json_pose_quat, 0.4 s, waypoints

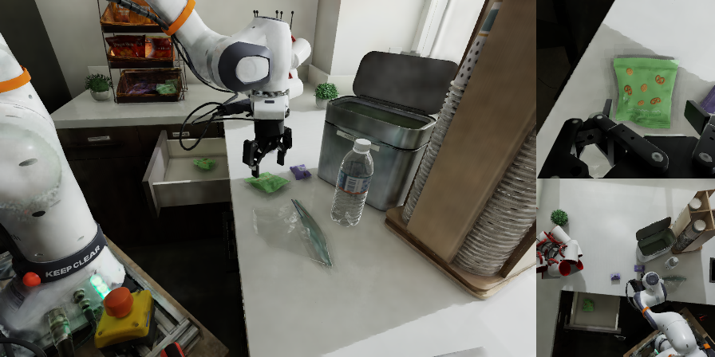R 428 -149 49, 1 -1 -100, 99 -16 1, 89. Camera -58 -498 411, 68 49 -54, 60 -80 2
{"arm": {"position": [0.428, -0.149, 0.049], "rotation": [0.004, 0.762, 0.647, 0.001], "gripper": 0.089}}

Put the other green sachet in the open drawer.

{"arm": {"position": [0.429, -0.151, 0.007], "rotation": [0.000, 0.763, 0.647, -0.001]}}
